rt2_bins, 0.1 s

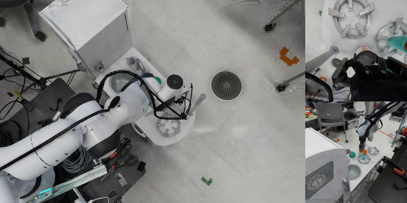R 674 -78 41, 0 1 -100, -47 88 1, 65. Camera 391 -257 1376, 15 17 -97, 75 -66 0

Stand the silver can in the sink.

0 129 128 132 128 128 128 182
